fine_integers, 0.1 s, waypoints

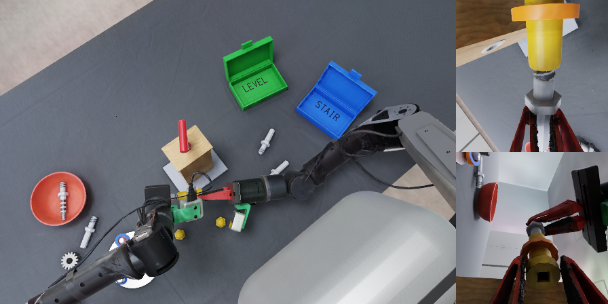R 355 28 131, 51 85 12, -24 0 97, 25. L 408 110 144, 47 -20 -86, -68 54 -50, 14. Camera 222 61 919, 21 -17 -96, -63 -77 0
35472,2803,13142,2913,17631,18794,2507,40839,10958,14412,-12427,24416,-5722,1416

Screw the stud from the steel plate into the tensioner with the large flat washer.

35542,2718,13208,4122,17735,19651,648,41058,10968,14493,-12401,24358,-5749,0
